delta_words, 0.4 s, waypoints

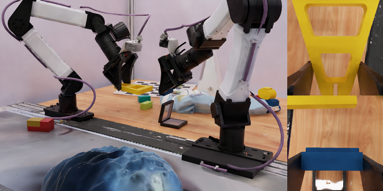R 77 239 1133, -70 55 45, 53 -1 85, 63. L -69 245 1200, 55 76 -34, -50 -2 -87, 53. Camera 365, 0 23 97, 100 0 0

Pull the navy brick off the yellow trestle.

R right 58 down 6 near 43 tipnear 4 ccw 1 tipright 4 close 41 L right 4 down 57 away 2 tipright 1 close 41
